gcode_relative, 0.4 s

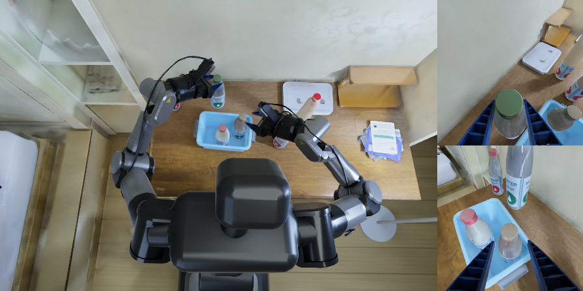R 426 -90 250, 46 65 -61, 82 -57 0, 48. L 550 53 332, 54 -67 -51, -78 -63 1, 38. Camera -12 35 1261, 30 1 -95, 1 -100 0

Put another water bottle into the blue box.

T1 G91 G1 X-24.1 Y-91.0 Z23.1 A0.1 B0.3 C-3.0 S66.5
T2 G91 G1 X-69.3 Y12.3 Z12.1 A0.2 B-0.2 C-3.1 S0.0
